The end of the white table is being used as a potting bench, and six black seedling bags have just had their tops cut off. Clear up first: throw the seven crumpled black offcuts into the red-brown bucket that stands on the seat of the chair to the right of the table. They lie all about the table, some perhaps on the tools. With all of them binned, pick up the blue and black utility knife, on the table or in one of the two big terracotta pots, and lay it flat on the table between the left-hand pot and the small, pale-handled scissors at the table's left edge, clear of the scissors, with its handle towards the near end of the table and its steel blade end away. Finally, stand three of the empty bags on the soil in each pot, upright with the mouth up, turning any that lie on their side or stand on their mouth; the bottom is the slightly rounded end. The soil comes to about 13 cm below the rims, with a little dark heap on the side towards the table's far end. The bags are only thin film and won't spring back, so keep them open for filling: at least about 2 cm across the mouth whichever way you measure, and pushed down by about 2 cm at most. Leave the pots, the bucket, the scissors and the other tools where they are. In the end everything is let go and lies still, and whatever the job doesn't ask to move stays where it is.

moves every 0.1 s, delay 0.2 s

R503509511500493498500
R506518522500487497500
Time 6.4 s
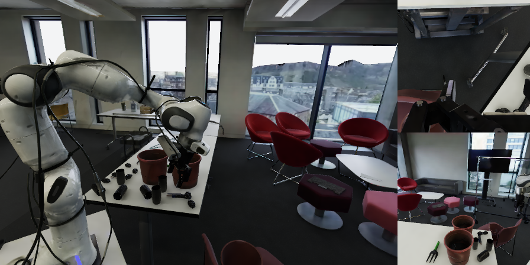C516 R473606431466594506452477585086e387507393

R510527532500481495500
R512533537499478494500
R513535537499477494500
R514534536499476494500
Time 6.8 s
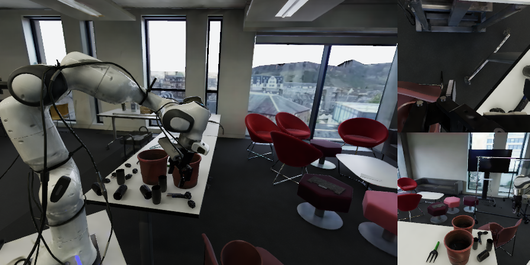C516 R475611439469595503441479578086e390507395

R515533535500476494500
R515532534500476494500
R516531535501476494475
R517530536501476495475
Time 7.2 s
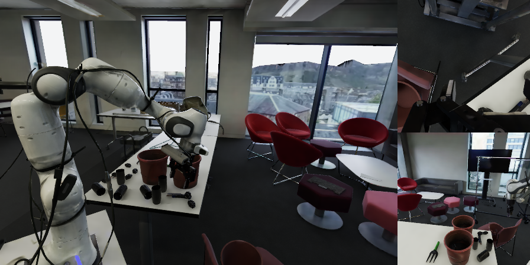C516 R477621450475597497424483562086e396508402

R518530537501476495478
R519530537501476495489
R519531538502476494500
R519531539502476495500
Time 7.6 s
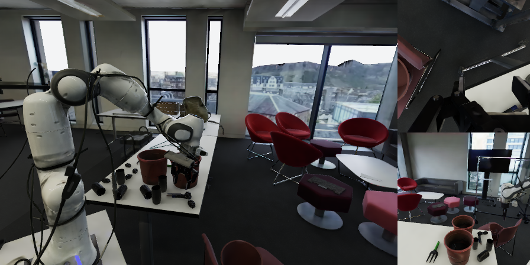C516 R480631460482598494411486543061e401510408

R518531539502477495500
R519531539502477495500
R519531540503477495500
R519532540503477495500
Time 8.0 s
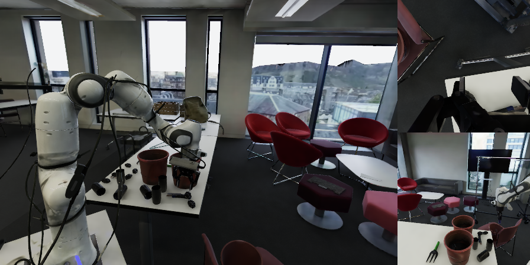C516 R484640471488599493403490523062e407513416

R518533539503477496500
R518534539503477496500
R518536538504478496500
R517536536504480497500
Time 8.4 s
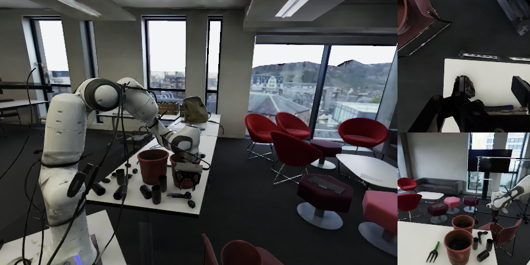C516 R487649482494600495400494501062e413517423

R516534532503482497500
R514528527503485498500
R513524521502489498500
R511521515502492499500
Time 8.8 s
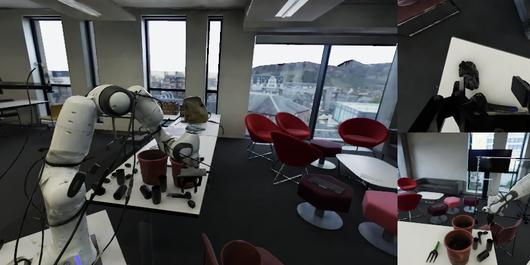C516 R490660491497600498402497483062e419523430

R510518512502494499500
R509515510501495499500
R508513509501496499500
R508511508501496499500
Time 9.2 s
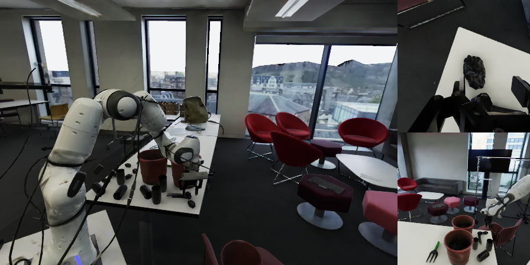C516 R491665493498600498402498478062e422526433

R507510508501496499500
R507510507501496499500
R507510506501497499500
R506507506501497499500
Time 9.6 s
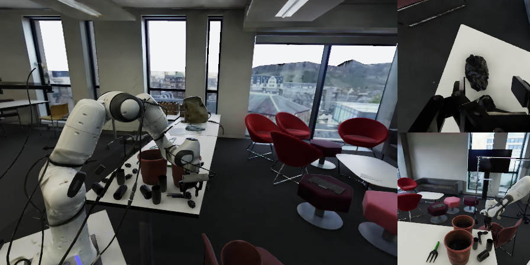C516 R491668494498600498403498477062e423528434

R506504505
R506502505
R506501505
R506500505
